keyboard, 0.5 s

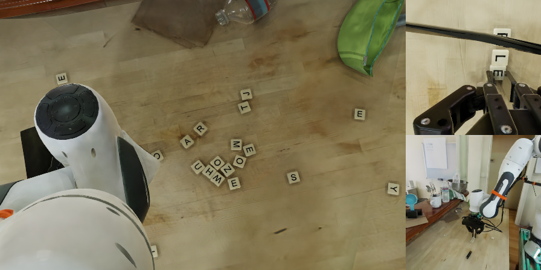R -147 879 180, 0 100 -1, -23 1 97, 17. Camera 893, 0 96 28, 100 0 0

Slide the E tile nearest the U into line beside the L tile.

> z23
